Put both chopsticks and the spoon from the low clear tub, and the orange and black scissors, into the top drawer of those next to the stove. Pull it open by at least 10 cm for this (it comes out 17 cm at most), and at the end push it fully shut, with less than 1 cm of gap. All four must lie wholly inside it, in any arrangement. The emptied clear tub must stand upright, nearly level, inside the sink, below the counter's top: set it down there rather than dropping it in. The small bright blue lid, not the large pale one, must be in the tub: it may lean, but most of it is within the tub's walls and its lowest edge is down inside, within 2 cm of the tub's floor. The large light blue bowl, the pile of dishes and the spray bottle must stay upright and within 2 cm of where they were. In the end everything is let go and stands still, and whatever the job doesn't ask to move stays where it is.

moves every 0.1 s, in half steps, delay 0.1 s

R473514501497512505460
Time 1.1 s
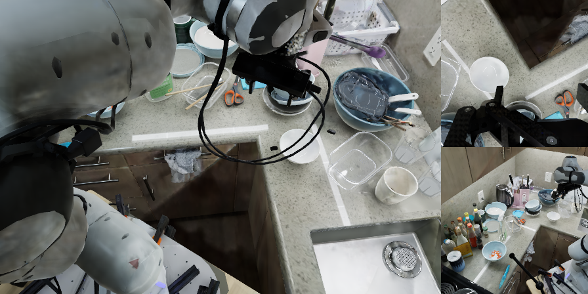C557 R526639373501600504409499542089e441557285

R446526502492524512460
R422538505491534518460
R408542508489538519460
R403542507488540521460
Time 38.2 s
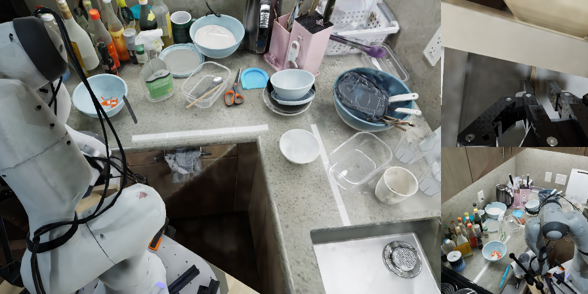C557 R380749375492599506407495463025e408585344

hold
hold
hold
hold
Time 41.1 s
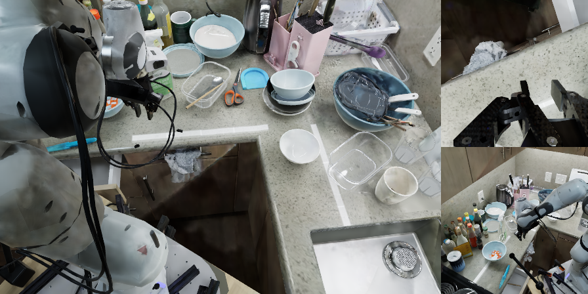C557 R440688402496599489404500528034e439559308

R580496556491518503500
R579496555491520503500
R579496555491520503500
R579496558491520503500
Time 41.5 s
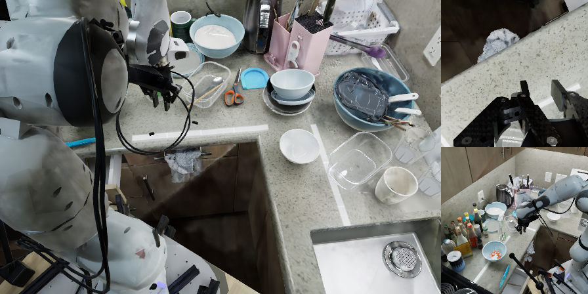C557 R453686409494599487407499537034e444560314

R555500544491514503500
R550502541491514503500
R545502537492514502500
R546502536492514502500
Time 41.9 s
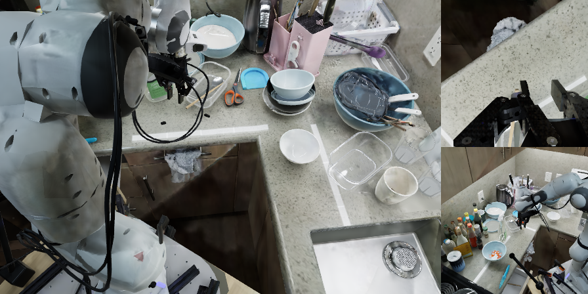C557 R463684415491599486411498545034e449562320

R534502528493510500500
R532504524493508500500
R527504521493508500500
R525504519493508500500
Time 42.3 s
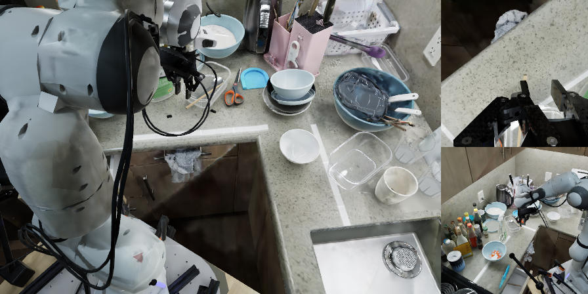C557 R468683419490598485413499549034e452564324

R524504518494506501500
R522506517496506499500
R520506516496506499500
R520506513496506499500
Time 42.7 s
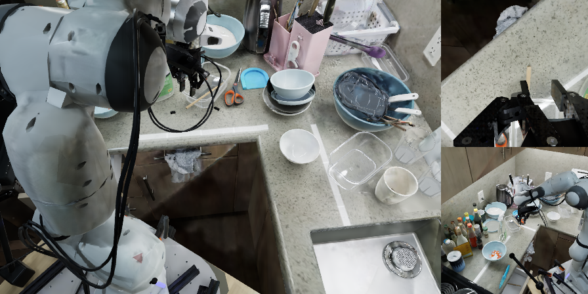C557 R471683421489598484414499552034e453565326

R520506513493506500500
R517506511493504500500
R511508509
R507508507
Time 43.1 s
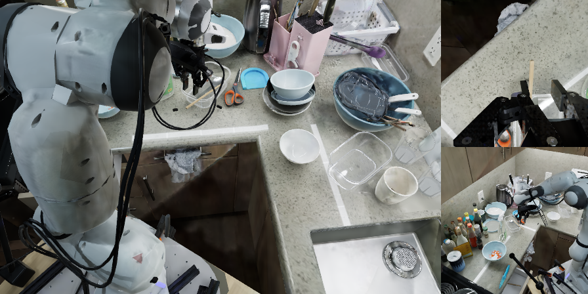C557 R473682422488598484415499553034e454566327

R504508505
R503508502
R503508502
R502508504
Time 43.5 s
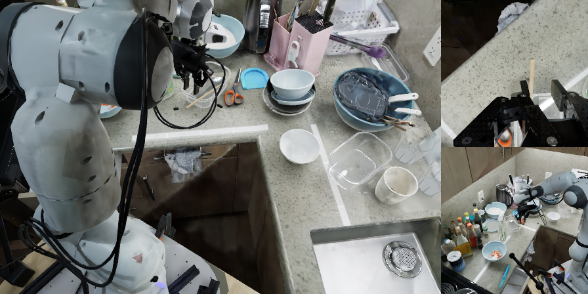C557 R474683423488598483416499554034e455566328

R501506503
R498502503
hold
hold
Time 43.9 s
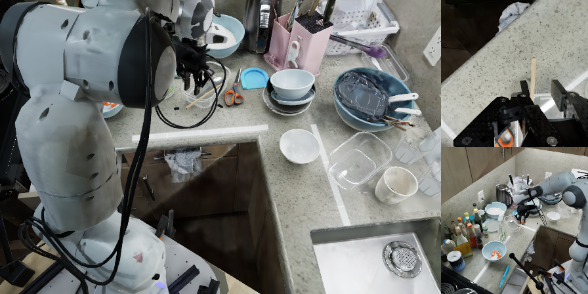C557 R474684423488598481416500554034e455567329

hold
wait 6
R497530501503498499500
R496558502
R497570505504498498500
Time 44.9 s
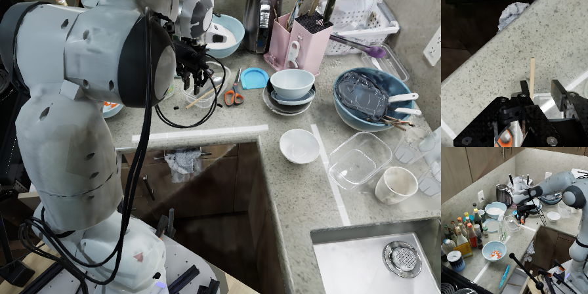C557 R474684423489598481416500554034e456567330

R494576501
R494572498
R493556496
R496542495
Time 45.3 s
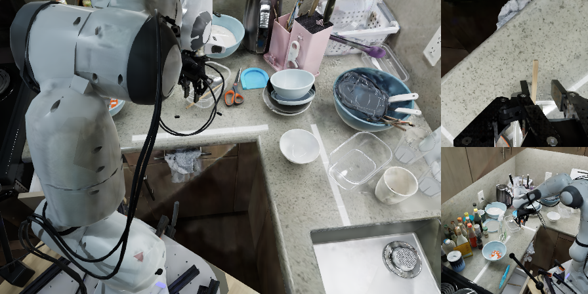C557 R473694423489598481415501553034e457569333

R496534495
R499530494
R498526496
R498526496
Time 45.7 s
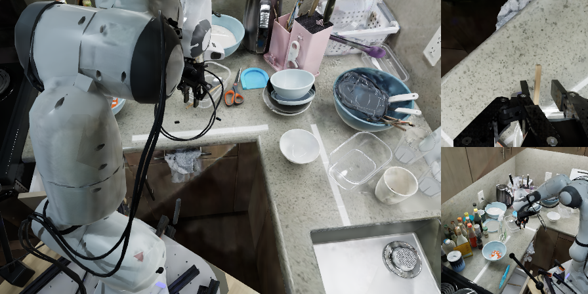C557 R473698422489598481415501553034e457570334

R498520499506500499466
R500516500506500499466
R500512500506500499470
R500510500504500498480
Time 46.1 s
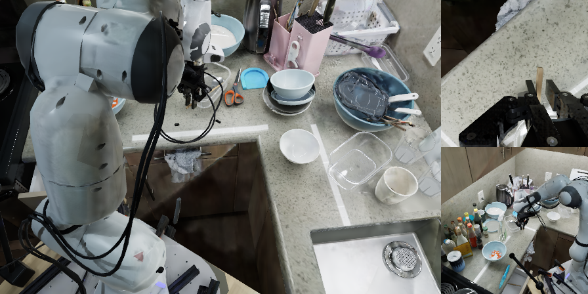C557 R472699421489598481415501553016e457570334

R500510500504500498489
R498508499503500499495
R499506497503500499495
R499504494500500500495
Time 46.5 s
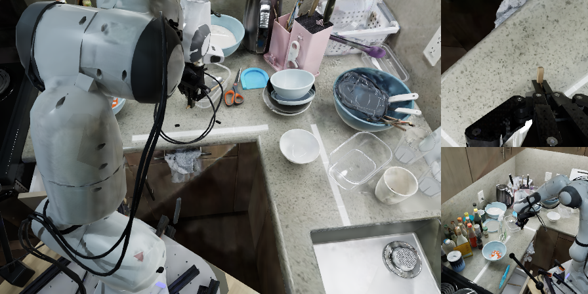C557 R473700422490598483415500553006e457570334

R499504494
R499504494
R499502497
R499502497
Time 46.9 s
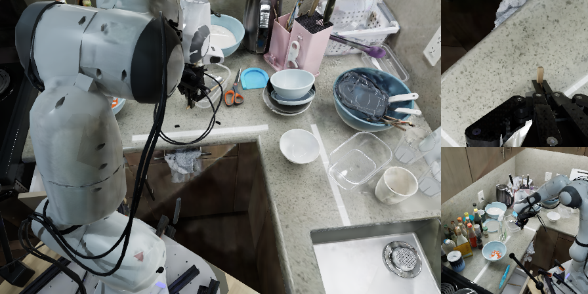C557 R472700422490598483415500553006e457570334

R497474491
R493446486
R485418473
R478394464
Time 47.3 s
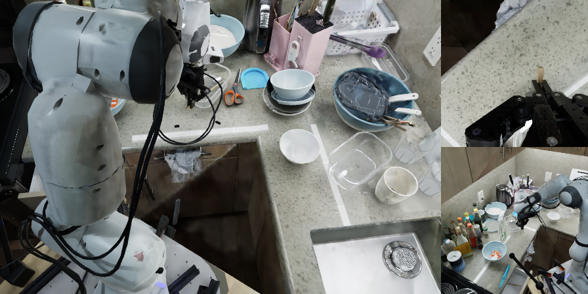C557 R472699421490598483415500553006e456569333

R465380448
R452374434
R459404446
R468436462
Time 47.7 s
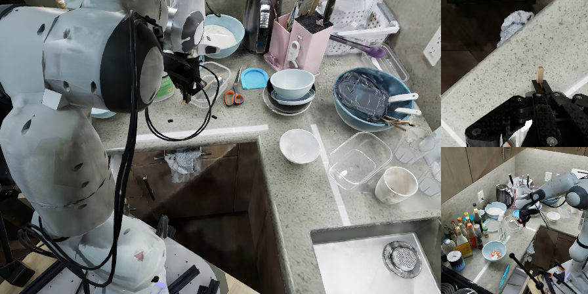C557 R470686415491598483415502553006e452564324

R478464478
R484482492
R485486497
R486484503
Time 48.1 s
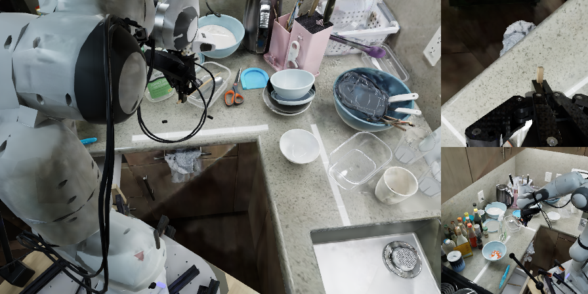C557 R468681411492598483415502553006e448561318

R491484503
R495484504
R499486504
R502490504
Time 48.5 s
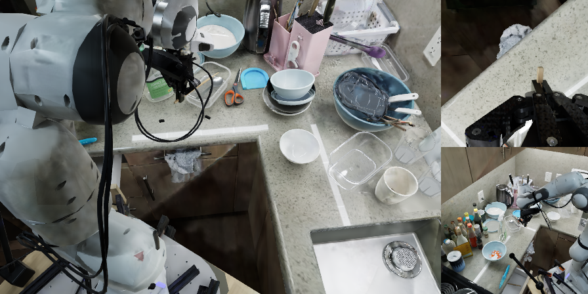C557 R466680411490598483415500553006e448561317

R502496504
hold
hold
R501504503
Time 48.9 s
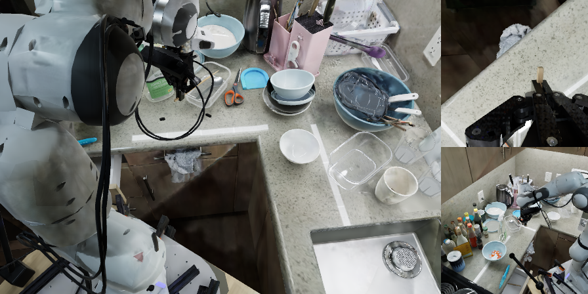C557 R466679411490598483415500553006e448561317

R501504503
R501504503
R501504503
R501504503
R501504503
R501504503
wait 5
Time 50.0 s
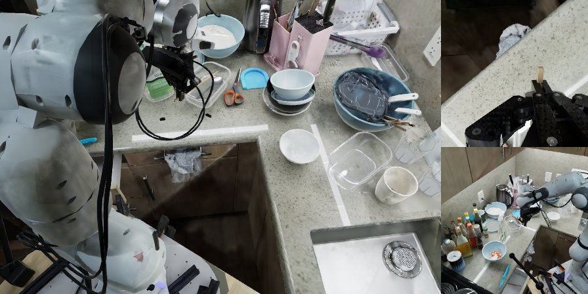C557 R466679412489598483415500553006e448561317

hold
R486496474499492502495
R472490448498484503495
R459486424497478505495
R453482406497474508495
R449478396498472506495
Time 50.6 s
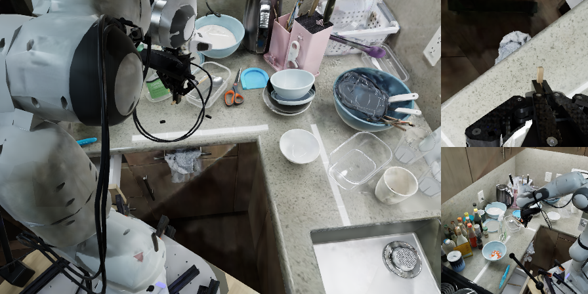C557 R463679408488597480411499546006e447561315

R450476392498472506495
R451476390499472504495
R450480392499472504495
R450482392501472506495
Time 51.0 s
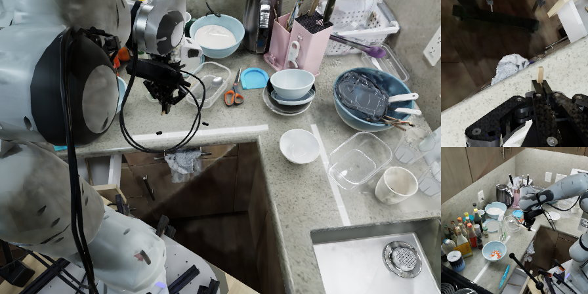C557 R456677395487596475406495533005e442558306

R450486392500472507495
R451488390500472507495
R453492391501472506495
R453494394501472506495
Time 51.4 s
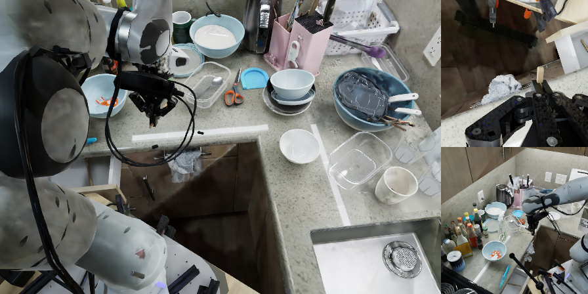C557 R449675382486595471402492519005e437557296

R453496394501472506495
R453498394501472506495
R452500396501472506495
R454502397501474506495
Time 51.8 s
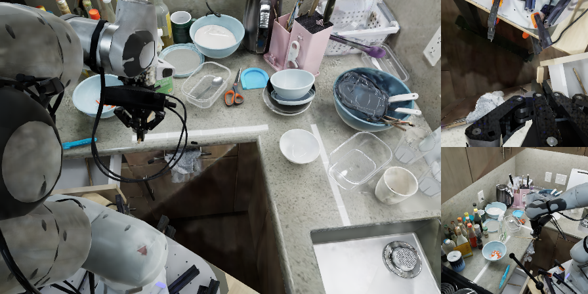C557 R442675369487593467401488504005e433558285

R454504397503474507495
R455508398503472507495
R456512401503472507495
R461520411498466506495
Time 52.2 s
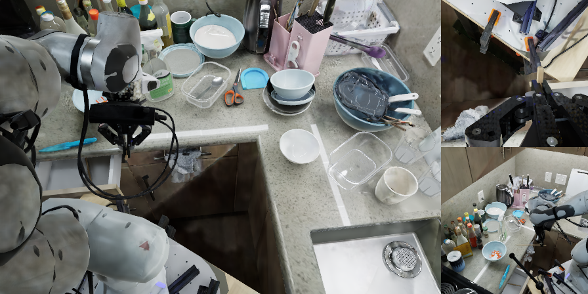C557 R434675357488592463402483491005e431560274

R465524423492462504495
R471530439488458504495
R474534449483456503495
R477538458480452501495
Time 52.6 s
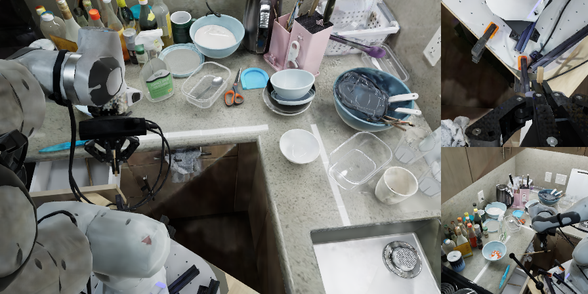C557 R428678346494589456407479470005e431561270

R481542463476450500495
R485546473474448499495
R485544483474448499495
R479556498479460498495
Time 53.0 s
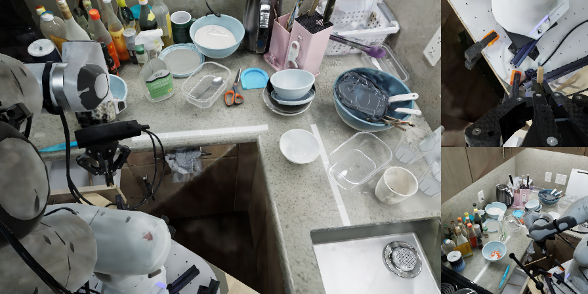C557 R425683341504585447415474453005e432559277

R474566509487472498495
R472578524495482497495
R473586533498488496495
R472588542501494496495
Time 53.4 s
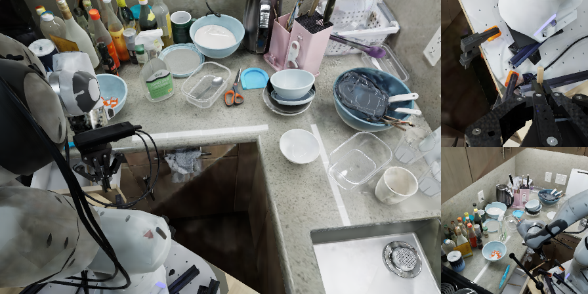C557 R420692341511581442423470443005e433558292

R470588545502496494495
R465586551507500493495
R463582555513504492495
R462576561521506490495
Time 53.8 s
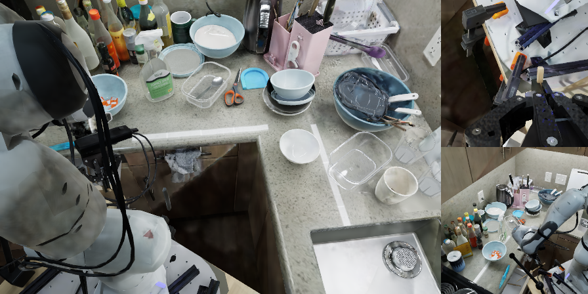C557 R415704347513582444424472441005e434559308

R459572564527508492495
R458566566531508490495
R458564566533510491495
R458562566533510491495
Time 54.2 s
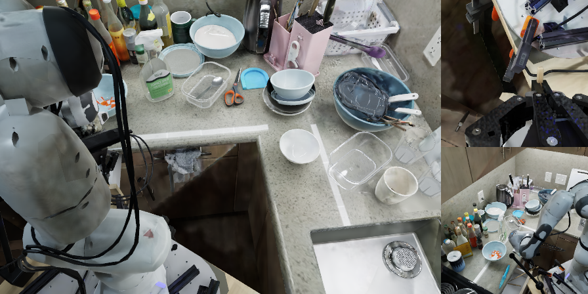C557 R409715358514589456421483441005e434563321

R458564563534510492495
R458564563533510493495
R458564563533510493495
R454566558534514496495
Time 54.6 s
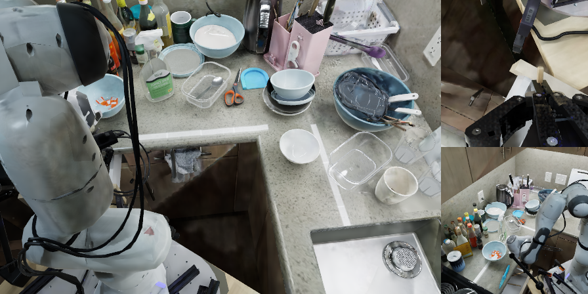C557 R403722366515594469419494442005e434566328

R447568554534516499495
R436566534533520508495
R427564519532524514495
R429562505531526518495
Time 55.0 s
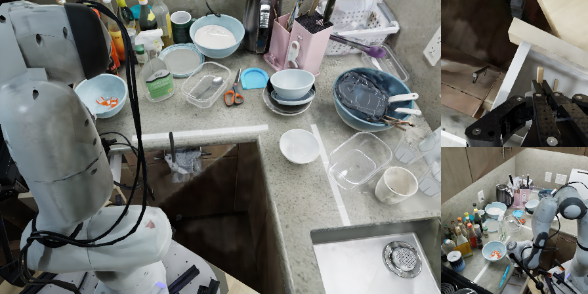C557 R394731374511598484414502449005e430571336

R439556498528526519495
R453546490523522516495
R469540489520516513495
R480534491518510509495
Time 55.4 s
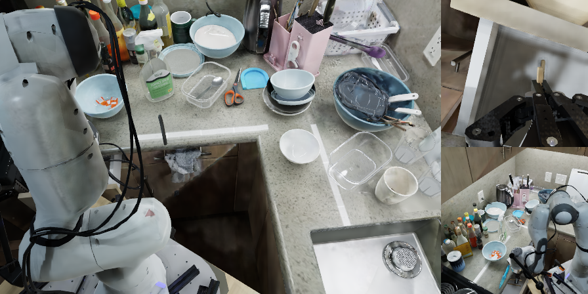C557 R385739376502600497409500459005e423576342

R487530491516506508495
R492524490514504507495
R493520488513504506495
R493516488511502505495
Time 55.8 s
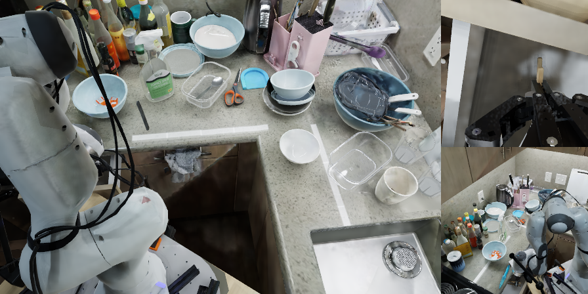C557 R383745377498600505407500462005e413580342

R496508488507502504495
R499508487
R501508491
R503506492
